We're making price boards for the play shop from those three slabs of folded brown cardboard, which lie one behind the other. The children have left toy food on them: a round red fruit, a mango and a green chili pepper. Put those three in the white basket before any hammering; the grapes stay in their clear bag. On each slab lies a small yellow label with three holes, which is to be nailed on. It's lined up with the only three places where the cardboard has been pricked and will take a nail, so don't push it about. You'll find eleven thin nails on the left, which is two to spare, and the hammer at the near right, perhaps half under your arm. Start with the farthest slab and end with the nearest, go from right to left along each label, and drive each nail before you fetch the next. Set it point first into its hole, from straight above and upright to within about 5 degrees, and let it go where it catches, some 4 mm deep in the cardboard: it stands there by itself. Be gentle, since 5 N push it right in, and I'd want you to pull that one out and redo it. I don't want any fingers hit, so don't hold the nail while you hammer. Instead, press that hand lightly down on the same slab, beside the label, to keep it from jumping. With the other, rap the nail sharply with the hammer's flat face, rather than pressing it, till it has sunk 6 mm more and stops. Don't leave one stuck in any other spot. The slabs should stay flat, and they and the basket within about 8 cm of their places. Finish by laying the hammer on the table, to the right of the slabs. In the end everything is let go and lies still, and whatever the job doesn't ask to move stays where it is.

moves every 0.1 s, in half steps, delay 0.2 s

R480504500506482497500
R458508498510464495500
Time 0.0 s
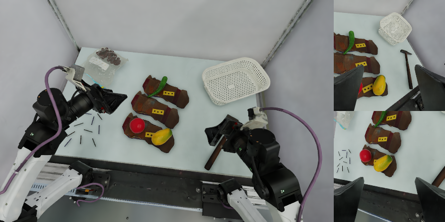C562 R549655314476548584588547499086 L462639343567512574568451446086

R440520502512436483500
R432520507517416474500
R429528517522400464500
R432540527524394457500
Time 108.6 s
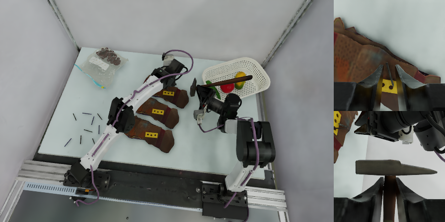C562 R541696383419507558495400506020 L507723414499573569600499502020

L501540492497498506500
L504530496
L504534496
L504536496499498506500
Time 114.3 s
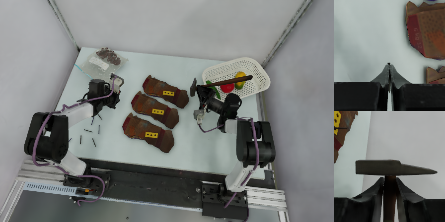C562 R541696383419507558495400506020 L441722384538567564583506445001

L487532495496508496499
L498534496494508497500
L502538498492506497500
L504532502492504497500
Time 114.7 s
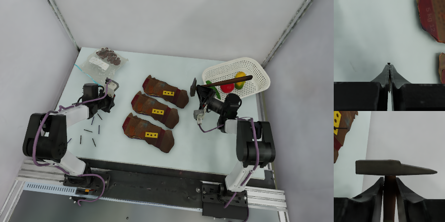C562 R541696383419507558495400506020 L435727380537569562583505444001

L506526501494506497499
L507520505496506496500
L509516505498506496500
L509518505498506496499
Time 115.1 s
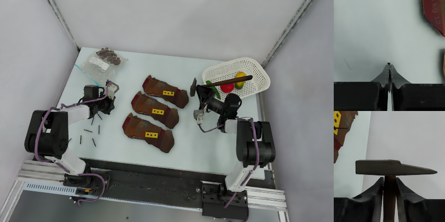C562 R541696383419507558495400506020 L435731379537572558583503444001

L508518503496506496500
L509514505498506496499
L509510507500506496499
L509506507500506496500
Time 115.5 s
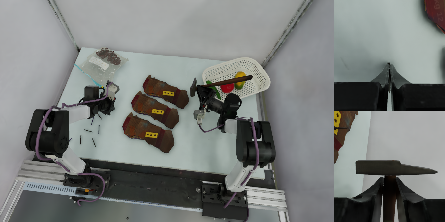C562 R541696383419507558495400506020 L435733379537573557583502444001

L509506507500506496500
L509506507500506496519
L507502509502504496519
L505496512504502496517
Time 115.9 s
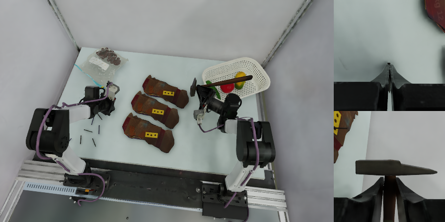C562 R541696383419507558495400506020 L435734378537574556583501444002

L505494510
L503494508
L501494508
L501494506
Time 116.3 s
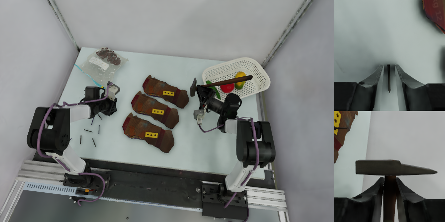C562 R541696383419507558495400506020 L436735379540573556582499442019

L499494506
L498496504
L498496504
hold
